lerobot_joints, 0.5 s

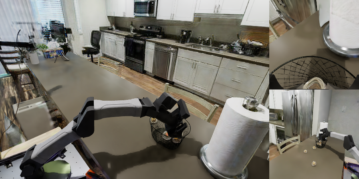R joints -26 147 141 -30 10 16, 588 -309 58, 65 -50 -57, -68 -72 -14, 49. Camera 74 -534 578, 59 65 -48, 75 -66 3
{"j1.pos": -26.3, "j2.pos": 147.0, "j3.pos": 141.3, "j4.pos": -30.0, "j5.pos": 9.6, "j6.pos": 16.3, "grip.pos": 67}

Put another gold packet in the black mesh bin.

{"j1.pos": -23.9, "j2.pos": 133.3, "j3.pos": 133.5, "j4.pos": -30.9, "j5.pos": 11.1, "j6.pos": 17.0, "grip.pos": 65}
